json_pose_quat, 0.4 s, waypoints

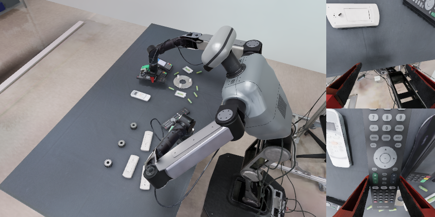R 557 -230 76, 0 0 -100, 13 -99 0, 50. L 177 181 107, 2 -20 -98, -10 -98 20, 100. Camera 25 835 1167, 26 -59 -76, -91 -40 0
{"right": {"position": [0.557, -0.230, 0.076], "rotation": [0.001, -0.998, -0.065, 0.001], "gripper": 0.050}, "left": {"position": [0.177, 0.181, 0.107], "rotation": [0.101, 0.994, -0.047, 0.013], "gripper": 0.100}}

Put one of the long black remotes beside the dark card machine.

{"right": {"position": [0.573, -0.252, 0.064], "rotation": [-0.002, -1.000, 0.017, 0.000], "gripper": 0.009}}
